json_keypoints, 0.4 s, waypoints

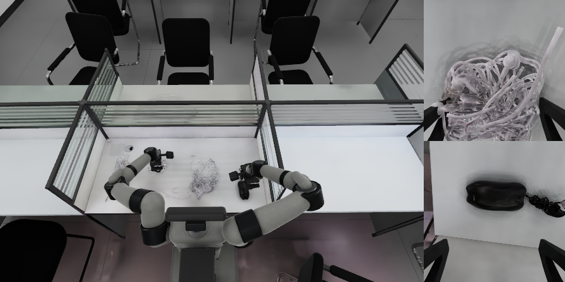R 305 -251 152, 0 1 -100, 99 16 0, 89. L 479 277 18, -1 0 -100, -98 -20 1, 88. Camera -199 -37 1302, 55 -2 -83, -2 -100 1
{"right": {"points": [305.3, -251.7, 271.8, 251.4, -259.4, 151.8, 358.9, -241.7, 151.8]}, "left": {"points": [480.8, 276.0, 138.4, 426.5, 265.8, 18.9, 532.3, 287.3, 17.8]}}

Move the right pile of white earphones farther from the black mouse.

{"right": {"points": [305.1, -251.9, 271.6, 250.6, -259.6, 151.6, 359.1, -241.7, 151.6]}, "left": {"points": [483.5, 275.2, 138.9, 429.1, 265.4, 19.1, 536.6, 286.5, 18.7]}}
